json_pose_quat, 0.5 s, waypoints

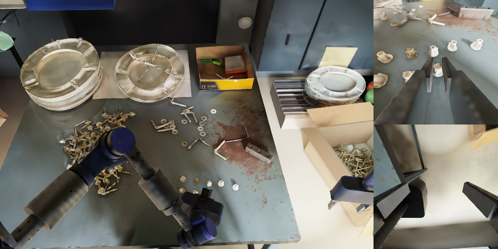R 420 -464 117, 1 1 -100, 1 -100 -1, 90. L 458 12 29, 80 -18 -57, -22 -98 -1, 13. Camera -71 23 1086, 63 9 -77, 13 -99 0
{"right": {"position": [0.420, -0.464, 0.117], "rotation": [0.004, -1.000, -0.003, -0.003], "gripper": 0.090}, "left": {"position": [0.458, 0.012, 0.029], "rotation": [0.048, 0.882, -0.100, 0.459], "gripper": 0.013}}

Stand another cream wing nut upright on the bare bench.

{"right": {"rotation": [0.004, -1.000, -0.002, -0.003]}, "left": {"rotation": [0.048, 0.882, -0.099, 0.458], "gripper": 0.035}}
